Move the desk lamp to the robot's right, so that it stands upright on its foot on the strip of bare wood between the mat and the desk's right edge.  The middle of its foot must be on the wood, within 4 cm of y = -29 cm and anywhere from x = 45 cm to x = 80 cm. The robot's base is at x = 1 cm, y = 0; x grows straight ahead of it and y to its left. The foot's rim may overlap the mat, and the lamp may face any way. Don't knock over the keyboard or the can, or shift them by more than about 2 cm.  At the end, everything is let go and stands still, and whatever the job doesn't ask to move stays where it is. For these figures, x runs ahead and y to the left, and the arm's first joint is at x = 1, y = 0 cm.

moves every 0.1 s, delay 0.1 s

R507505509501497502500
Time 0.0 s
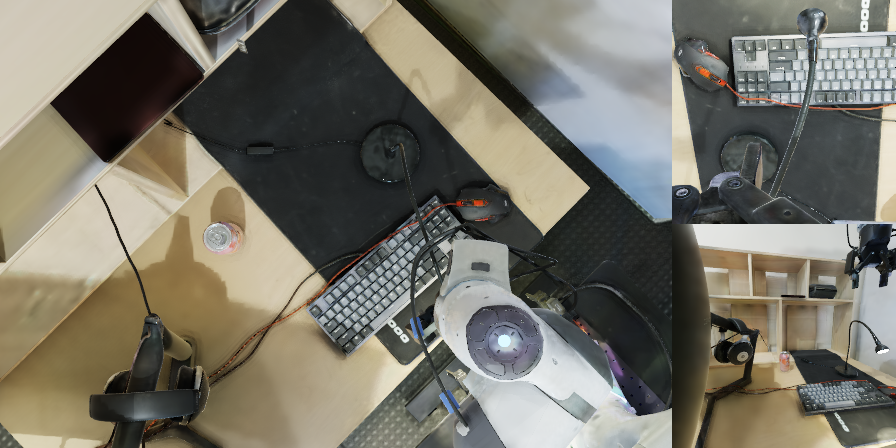C586 R543743237503600508421507439089e636678157

R514510518502495505500
R522516528504492508500
R528519534505490509500
R532520535505489510500
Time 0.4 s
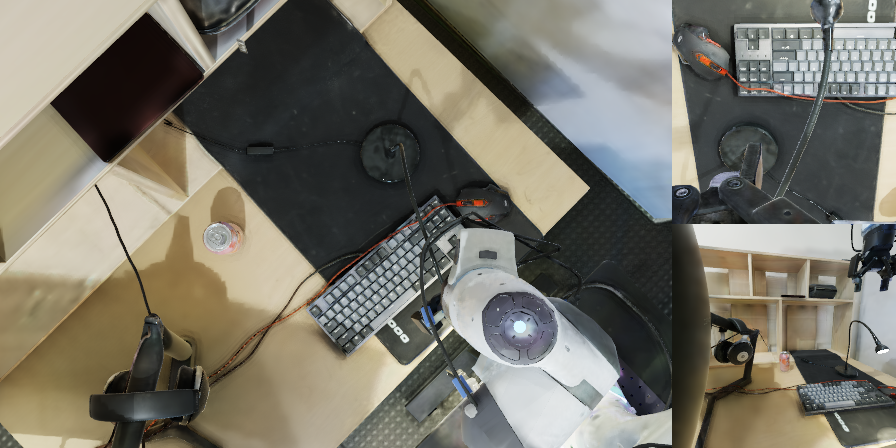C586 R545747243499600509424505435089e637679157

R524514523504492507500
R522515523505491508500
R519516525505490509500
R520520530506489510500
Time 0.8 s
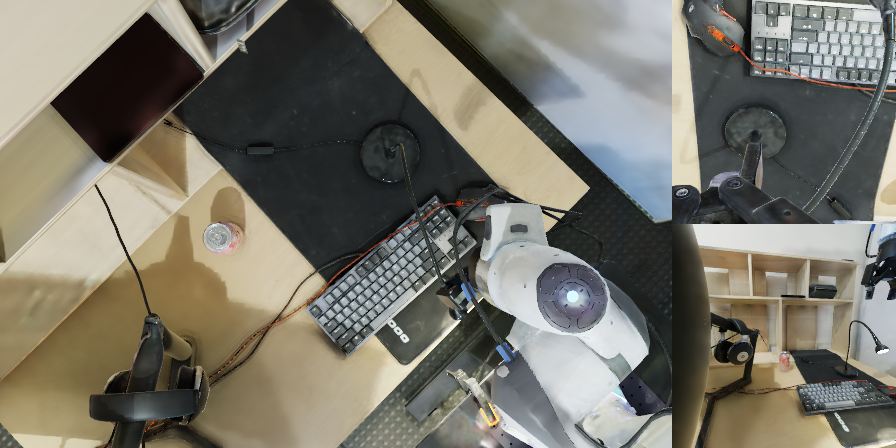C586 R552752252491599513429502429089e641679156

R517516522504492508500
R514518523503492508500
R512519526504490509500
R512523531505489511500
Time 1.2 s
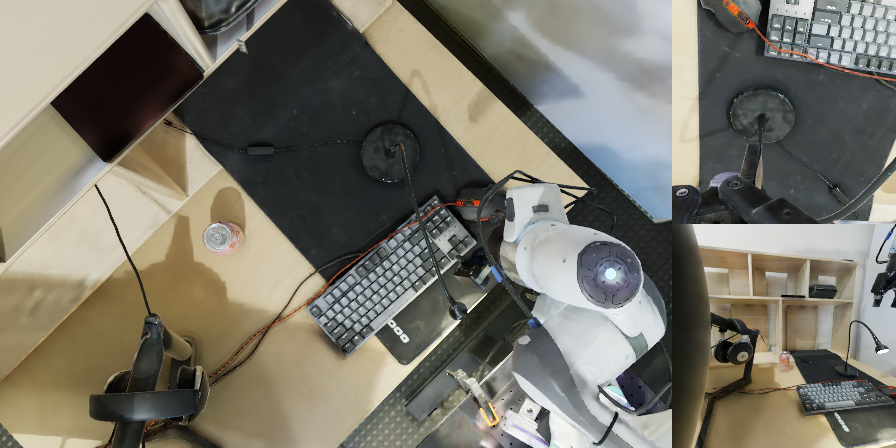C586 R557758260482597516435501424089e644680157

R509518524503492508500
R506522525503491508500
R502524528504490509500
R501528534505489510500
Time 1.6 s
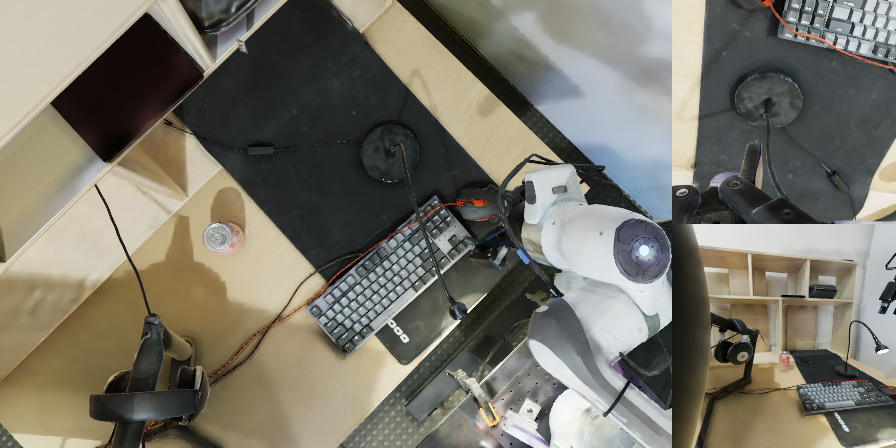C586 R561764268473595518442499419089e645680159

R502523527503492507500
R501525528503492507500
R497526530504490508500
R497530535505489509500
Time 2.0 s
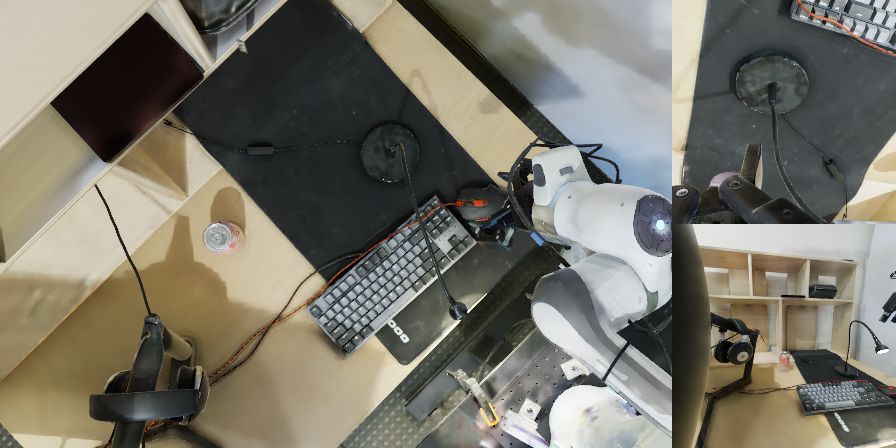C586 R562771276464592518449497414089e643679166

R499524528505492506500
R497526530505492506500
R493527532506491507500
R492530537506490508500
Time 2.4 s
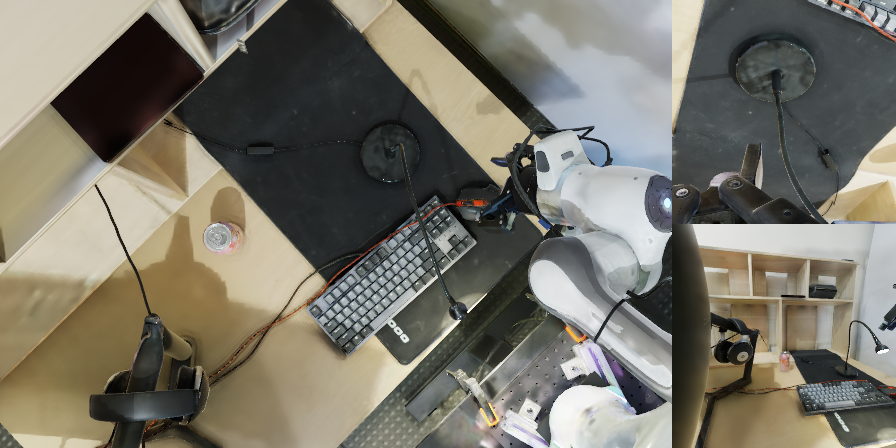C586 R562780282455587517457495410089e640678174

R495523533505493505500
R494525536506492504500
R490527537507491505500
R487533538507490507500
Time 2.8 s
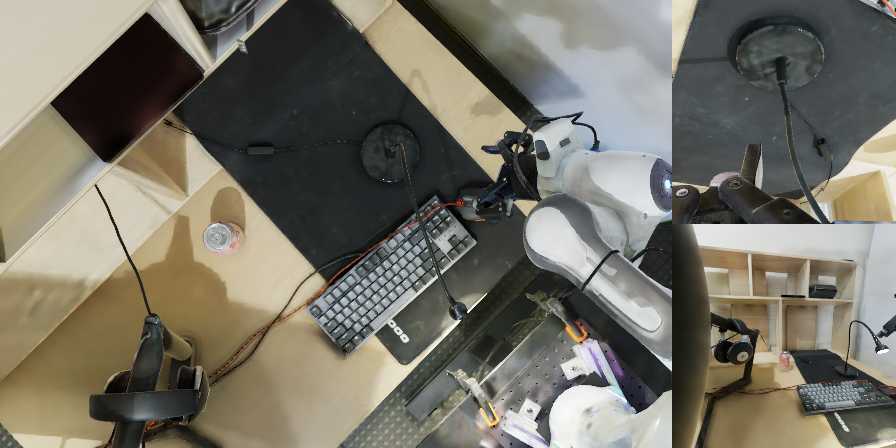C586 R560788289446582516464495407089e632678183

R491526532506492504500
R489529533506491503500
R484531533506490505500
R482535534507489507500
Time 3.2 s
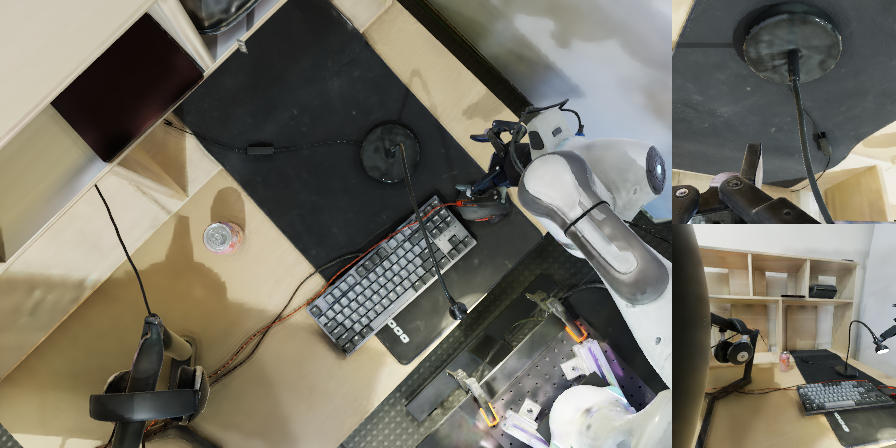C586 R557796295439578515472497404089e618681190

R489529530506492504500
R488532529506492504500
R484531525505491505500
R482529523505491507500
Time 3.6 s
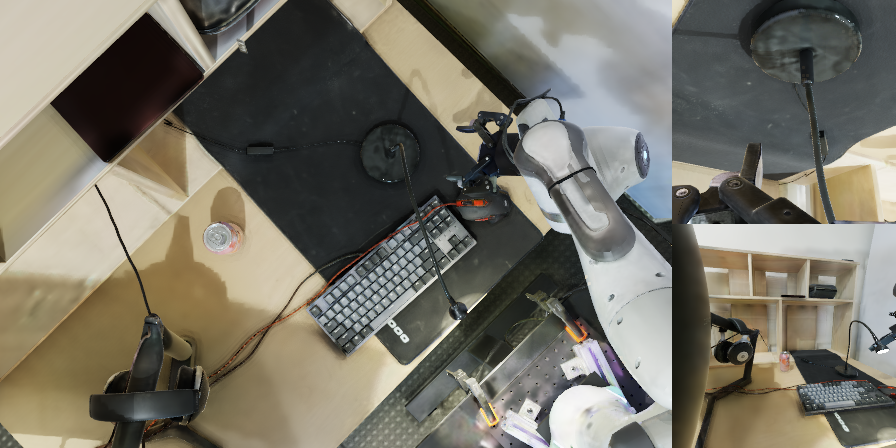C586 R553805300433573513480499402089e604686198

R484528522505492506500
R488522519504494505500
R489517517504495504500
R489513514504496504500
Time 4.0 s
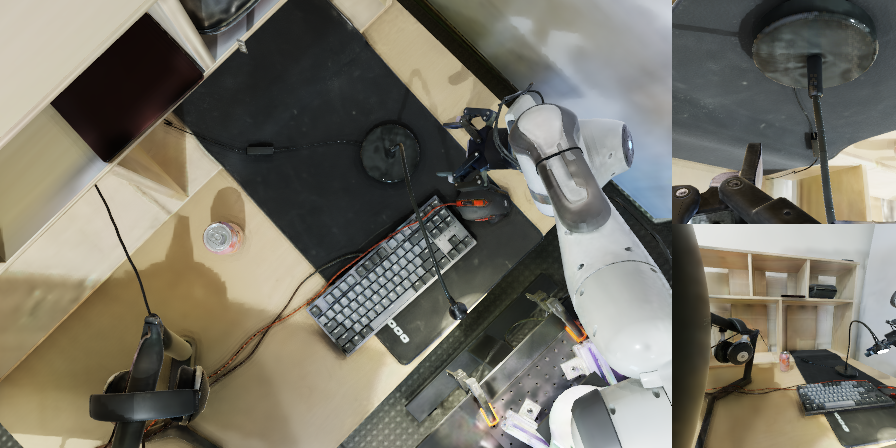C586 R549814303429569510487501401089e597692205

R490510513504496504500
R491508511503496504500
R492507511503497504500
R493507511503497504500
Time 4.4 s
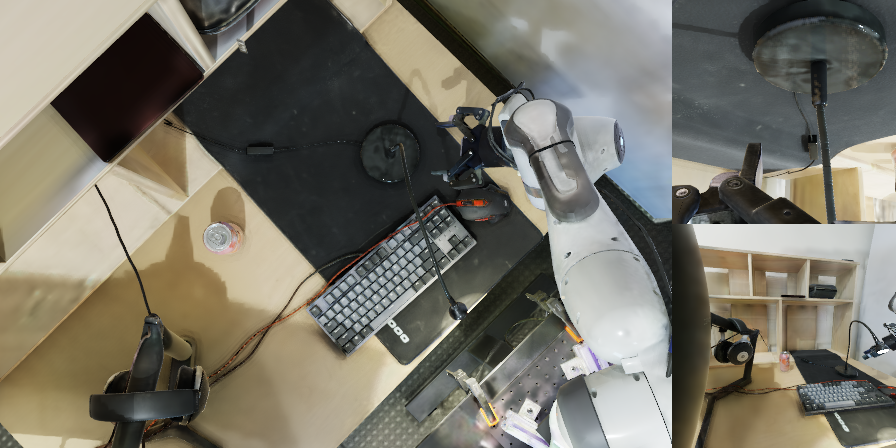C586 R547817304427568509490502401089e594696208

R493507511503497504500
R493507510503497504500
R494504510502498503500
R495502509502499503500
